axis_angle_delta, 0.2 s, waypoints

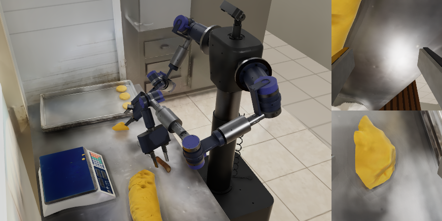R 495 -218 82, 60 -28 -75, -23 -96 18, 90. L 447 273 140, -14 40 -90, -93 -36 -1, 58. Camera 864 1473 1310, -28 -78 -56, -94 34 0

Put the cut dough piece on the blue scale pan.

right position: 0.2 1.4 -0.1; rotation: -0.41 -0.91 0.02 6.1; gripper: 8.9
left rotation: -0.78 0.58 -0.23 0.1; gripper: 5.8
